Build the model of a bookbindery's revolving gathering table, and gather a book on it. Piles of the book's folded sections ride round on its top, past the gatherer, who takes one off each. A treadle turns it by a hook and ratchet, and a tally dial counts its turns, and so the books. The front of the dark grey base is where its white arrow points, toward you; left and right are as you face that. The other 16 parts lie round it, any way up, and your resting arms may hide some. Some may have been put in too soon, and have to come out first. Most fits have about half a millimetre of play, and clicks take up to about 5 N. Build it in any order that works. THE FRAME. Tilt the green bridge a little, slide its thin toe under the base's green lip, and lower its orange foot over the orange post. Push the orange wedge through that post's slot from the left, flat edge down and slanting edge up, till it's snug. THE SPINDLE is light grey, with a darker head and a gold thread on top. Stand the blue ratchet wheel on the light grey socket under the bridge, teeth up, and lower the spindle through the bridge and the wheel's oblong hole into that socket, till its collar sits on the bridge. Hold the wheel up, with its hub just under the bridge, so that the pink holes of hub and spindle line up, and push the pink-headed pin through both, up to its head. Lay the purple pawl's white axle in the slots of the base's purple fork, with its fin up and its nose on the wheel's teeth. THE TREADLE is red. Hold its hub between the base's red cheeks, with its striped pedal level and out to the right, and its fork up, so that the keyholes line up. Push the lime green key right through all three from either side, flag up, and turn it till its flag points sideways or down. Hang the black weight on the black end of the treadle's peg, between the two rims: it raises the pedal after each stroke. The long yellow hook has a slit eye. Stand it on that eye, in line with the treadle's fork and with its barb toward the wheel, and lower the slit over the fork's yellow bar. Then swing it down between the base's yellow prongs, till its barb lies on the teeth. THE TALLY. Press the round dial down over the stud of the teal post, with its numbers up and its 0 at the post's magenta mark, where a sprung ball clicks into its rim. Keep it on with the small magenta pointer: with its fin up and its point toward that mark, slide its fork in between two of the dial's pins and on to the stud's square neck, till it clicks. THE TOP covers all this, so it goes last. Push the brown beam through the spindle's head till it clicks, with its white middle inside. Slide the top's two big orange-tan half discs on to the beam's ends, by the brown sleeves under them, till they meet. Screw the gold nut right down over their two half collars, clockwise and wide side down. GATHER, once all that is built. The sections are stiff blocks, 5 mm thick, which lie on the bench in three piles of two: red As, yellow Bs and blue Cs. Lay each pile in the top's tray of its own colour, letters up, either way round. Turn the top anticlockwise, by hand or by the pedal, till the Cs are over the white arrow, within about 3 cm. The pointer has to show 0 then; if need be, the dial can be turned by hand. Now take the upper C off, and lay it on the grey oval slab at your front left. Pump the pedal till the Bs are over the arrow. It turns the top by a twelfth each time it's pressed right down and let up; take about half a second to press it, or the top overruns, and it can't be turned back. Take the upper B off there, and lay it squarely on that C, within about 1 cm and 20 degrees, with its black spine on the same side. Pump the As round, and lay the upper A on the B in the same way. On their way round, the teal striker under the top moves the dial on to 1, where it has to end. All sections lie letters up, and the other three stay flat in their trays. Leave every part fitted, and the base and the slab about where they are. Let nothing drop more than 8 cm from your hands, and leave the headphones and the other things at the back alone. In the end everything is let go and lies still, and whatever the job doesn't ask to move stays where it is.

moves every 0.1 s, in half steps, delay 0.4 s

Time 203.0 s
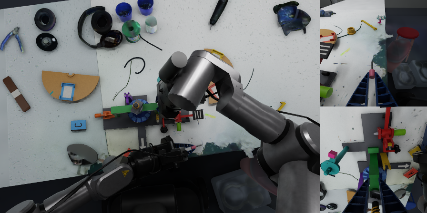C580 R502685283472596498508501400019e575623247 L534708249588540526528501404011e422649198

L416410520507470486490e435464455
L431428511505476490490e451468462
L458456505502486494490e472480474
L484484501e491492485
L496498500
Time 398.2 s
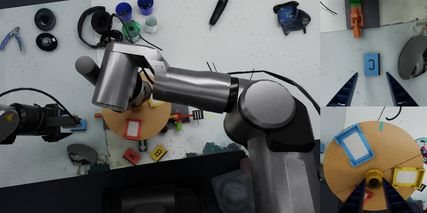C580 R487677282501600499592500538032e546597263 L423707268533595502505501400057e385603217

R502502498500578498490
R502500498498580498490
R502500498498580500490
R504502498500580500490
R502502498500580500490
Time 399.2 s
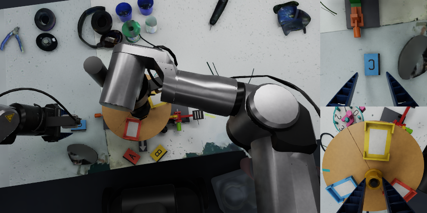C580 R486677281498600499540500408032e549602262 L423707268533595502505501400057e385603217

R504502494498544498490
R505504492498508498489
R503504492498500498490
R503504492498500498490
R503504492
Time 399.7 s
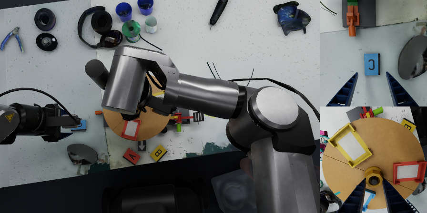C580 R486677282497600501469500405032e550604261 L423707268533595502505501400057e385603217

R503504492
R503504492
R503504492
R503504492
R503504492
R502502494
R502502494
R502504494
R502504494
R500502494
R500502494
R502504494
R500504494
R500502494
R500502494
R500504494498498500514
R500504494498498500512
R502502496498500500507
R498498502
R498498502
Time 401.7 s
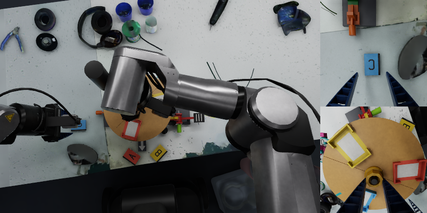C580 R486677282498600501467501406033e550605261 L423707268533595502505501400057e385603217

hold
hold
hold
R498488502
R500476502
R500470502
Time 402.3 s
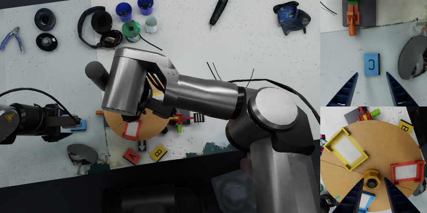C580 R486678281498600500467500405043e550605261 L423707268533595502505501400057e385603217

R500468502
R500468502e501466510
R502470506e501462510
R503470510
R502470506
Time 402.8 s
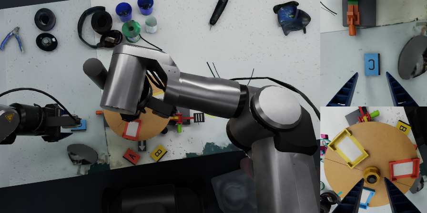C580 R486674281498600500467499406043e551603262 L423707268533595502505501400057e385603217

R502472504
R502482504
R502492504e500484502
R502498504e500486502
R502498506
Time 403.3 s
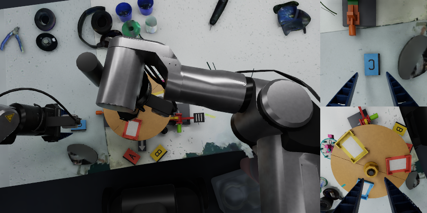C580 R486667281498600500467499405043e551597263 L423707268533595502505501400057e385603217

R502498504
R502498504
R502500504
R502500502
hold
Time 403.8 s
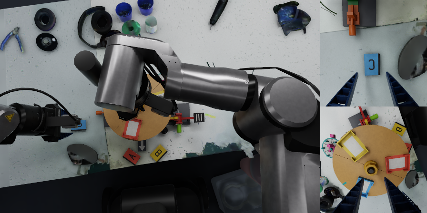C580 R486665281498600500468499405043e551595264 L423707268533595502505501400057e385603217

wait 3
R501504488500494498500e498502500
R503518460500478494500e496512498
R508534422501460488500e494522496
R512546387501444486500e492534493
R520546369501436488500e495538492
R524540365499434490500e495538490
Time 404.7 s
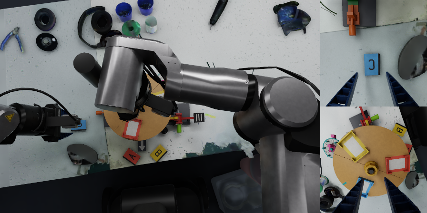C580 R486665281498600500468500405043e551595264 L423707268533595502505501400057e385603217

R525530378499440492500e493536489
R521520401498452496500e495530492
R515512437498470500500e498520494
R506506470498488500500e500510496
R501502490
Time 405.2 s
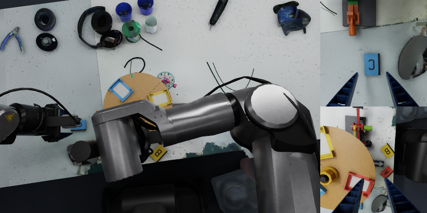C580 R491675252508600506521504402043e550602262 L423707268533595502505501400057e385603217

R498500496
hold
hold
hold
hold
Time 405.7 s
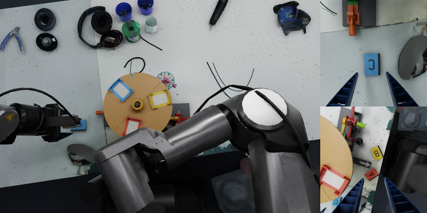C580 R493677242508599507539503408043e549605261 L423707268533595502505501400057e385603217

R504520498500494500500e504510496
R518566495502480496500e513530489
R539616487503464492500e520552479
R556638470499452490500e526562472
R561626460499452490500e526556470
R549584467499468492500e518538479
R525536482498488496500e509516491
R506508496
hold
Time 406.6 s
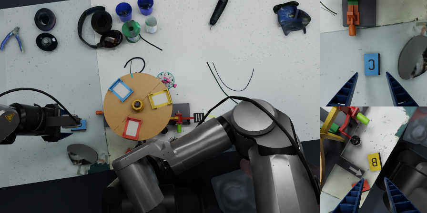C580 R500699239509599512565503424043e552615257 L423707268533595502505501400057e385603217

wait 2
R500508506500500500509
R497514514500500500509
R497514516500500500505
R495514514
R497512512
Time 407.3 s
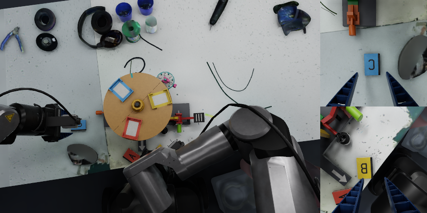C580 R505707236511599512572501430044e554619254 L423707268533595502505501400057e385603217

R497510510
R497510508
R495510508
R496510506
R498508506
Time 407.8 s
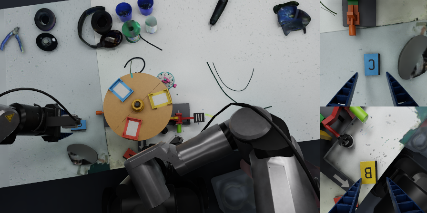C580 R504710239511599512572501430051e554619254 L423707268533595502505501400057e385603217

R498508506
R498508506
R498508504
R498504502
R498506502
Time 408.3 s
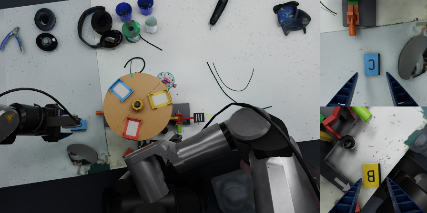C580 R504712241511599512572501430051e554620254 L423707268533595502505501400057e385603217

R498508500
R498510500
R498510500
R500510500
R500510500
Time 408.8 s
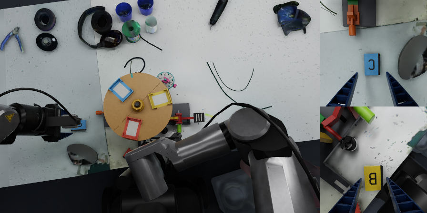C580 R503714243511599512572501430051e554620254 L423707268533595502505501400057e385603217

R498506500
hold
hold
hold
hold
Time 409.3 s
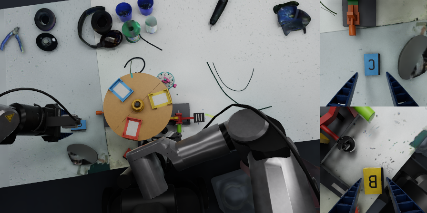C580 R504716243511599512572501430051e554621253 L423707268533595502505501400057e385603217

hold
R500500500500498500477
R500500500500498500477
R500500500500500500488
R500500500500500500491
R500500500500500500491
R500500500500500500490
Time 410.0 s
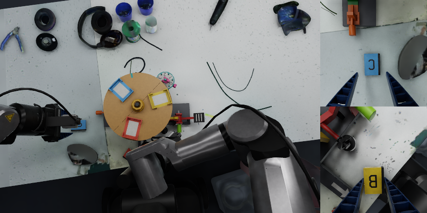C580 R503717243510599512572501431040e554621253 L423707268533595502505501400057e385603217

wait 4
R500490496
R501478490
R501472490
R500480498
R502480496
R507476490
R505474488
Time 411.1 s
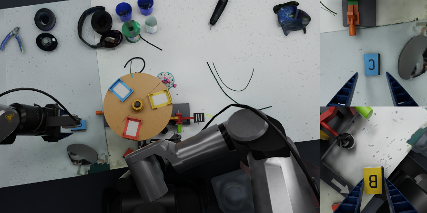C580 R503714241510599512572500431039e554621253 L423707268533595502505501400057e385603217

R505474488
R504480494
R504478500
R502472504
R500470504
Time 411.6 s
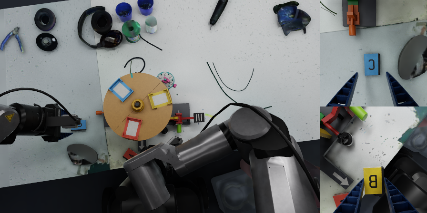C580 R504709238510599512572501431039e554619254 L423707268533595502505501400057e385603217

R502470504
R502468504e495470516
R502468506e493466518
R499472508
R502484506
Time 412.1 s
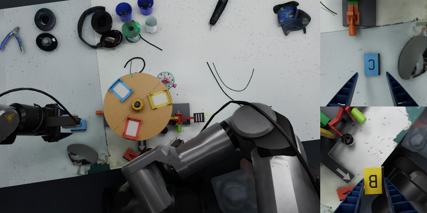C580 R504703237510599511572500431039e554616256 L423707268533595502505501400057e385603217

R502494504
R502498504
hold
hold
hold
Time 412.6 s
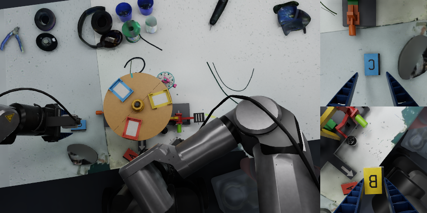C580 R504697237510599511572501431039e554611259 L423707268533595502505501400057e385603217

hold
R509488517500504498490e510490505
R524458556500512496490e533464512
R537422595500520498490e559436518
R542396611502524500490e573418513
R539394599504522504490e568422507
R523422566504514504490e546446499
R510464529504506502490e518478499
R500492506
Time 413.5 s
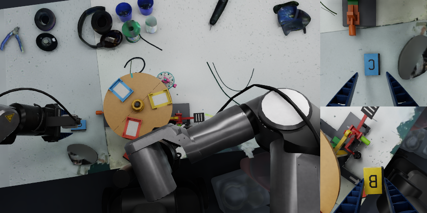C580 R510686249514599509565498424039e561604261 L423707268533595502505501400057e385603217

hold
hold
hold
R498502506500502500490e498500500
R490504523500508500490e490500503
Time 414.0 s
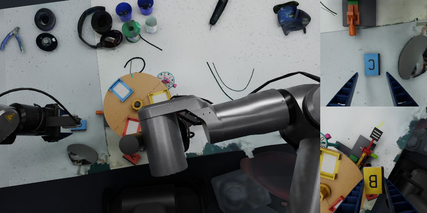C580 R514673260513599510559500419039e570594261 L423707268533595502505501400057e385603217

R481506545498514500490e475498506
R473506562498520500490e465496509
R470506574500526498490e457494509
R468504578500526500490e453494509
R470502574502524502490e457492507
R477500566502524502490e462492505
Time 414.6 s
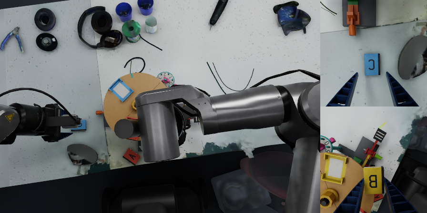C580 R512674267514599508552500415039e567594262 L423707268533595502505501400057e385603217

R482498553500518500490e468494504
R490498533500512500490e478498502
R495500512e492500501
hold
R496500500
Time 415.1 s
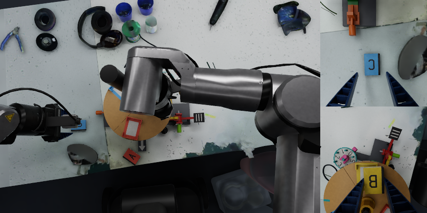C580 R506675285515599505533500405039e558592264 L423707268533595502505501400057e385603217

R496500500
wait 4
R500504500
R500508500502498498490
R502510500
R502512498500500496490
R504510498
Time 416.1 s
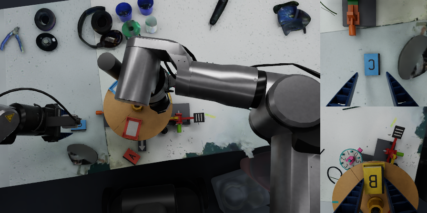C580 R505675288515599505529500404039e555592264 L423707268533595502505501400057e385603217

R504512496
R504512498
R502514498
R502514498
R504510498
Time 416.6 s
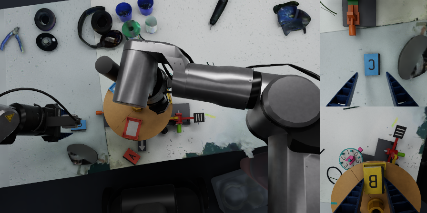C580 R505676288516598506530501404039e554593264 L423707268533595502505501400057e385603217

R504506498
R504504500
R504504500
R504504498
hold
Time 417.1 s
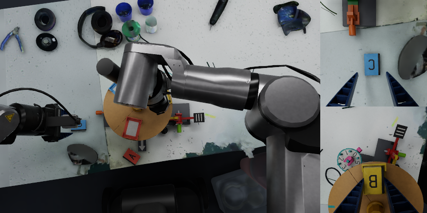C580 R505678288517598506529500404039e553594264 L423707268533595502505501400057e385603217

hold
hold
R500500500500500500514
R500500500500500500508
hold
hold
